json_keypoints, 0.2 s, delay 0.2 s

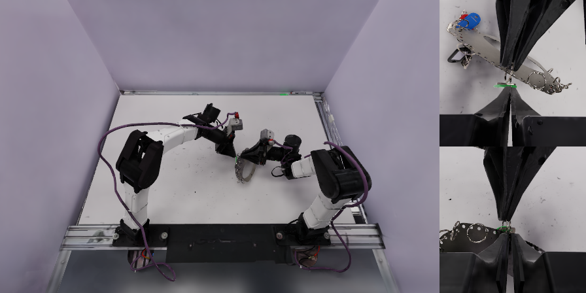R 299 -95 109, 19 98 -6, 98 -19 -6, 2. L 304 -54 111, -21 -85 -49, -91 -1 41, 3. Camera -110 11 854, 52 -1 -86, -1 -100 0
{"right": {"points": [277.0, -212.2, 116.3, 288.6, -92.4, 109.2, 310.1, -96.6, 107.8]}, "left": {"points": [328.8, 47.7, 169.6, 293.0, -53.9, 115.4, 314.2, -53.7, 105.9]}}

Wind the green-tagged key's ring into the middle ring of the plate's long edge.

{"right": {"points": [277.7, -212.7, 120.4, 288.7, -93.0, 113.8, 308.3, -96.5, 112.6]}, "left": {"points": [329.9, 48.2, 168.2, 294.7, -52.8, 112.9, 312.9, -52.7, 104.7]}}
